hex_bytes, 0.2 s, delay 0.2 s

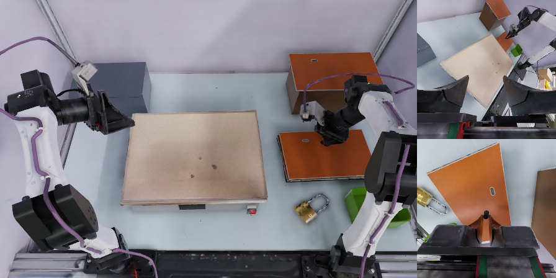R 361 846 529, -37 92 11, 24 -2 97, 12. L -231 636 476, 80 36 48, 60 -48 -64, 86. Camera 937, -1 84 54, 100 2 0

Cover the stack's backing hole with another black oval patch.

83886882283A803771FFF800800800800800800001
